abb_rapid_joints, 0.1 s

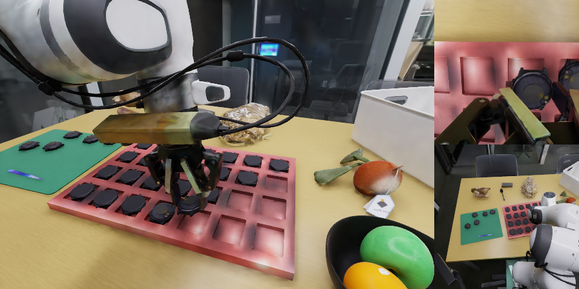R joints -14 -7 -5 -149 -17 140 -14, 394 -160 58, -8 -15 -99, -15 98 -13, 46. Camera 156 -345 330, 78 41 -47, 46 -89 -2
MoveAbsJ [-14.0,-6.6,-4.7,-148.8,-17.1,140.2,-14.1], vmax, fine, tool0;
g_MoveTo 46.0;

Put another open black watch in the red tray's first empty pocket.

MoveAbsJ [-14.9,-6.4,-5.7,-149.6,-18.0,141.6,-16.2], vmax, fine, tool0;
g_MoveTo 6.0;
